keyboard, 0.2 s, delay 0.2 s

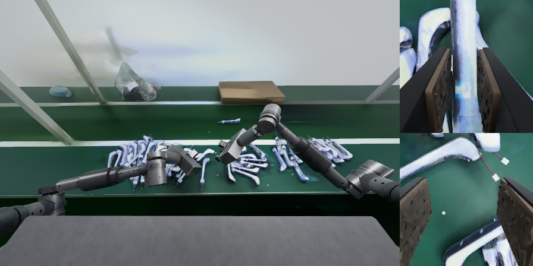R 102 559 376, -35 91 23, 56 0 83, 41. L -19 601 369, 41 81 43, 69 4 -73, 15. Base. Camera 695, 0 73 69, 100 0 0

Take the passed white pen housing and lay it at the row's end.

R> d7 f7 s4 e7 L> a3 f5 s6 i1 q8 l1 x6
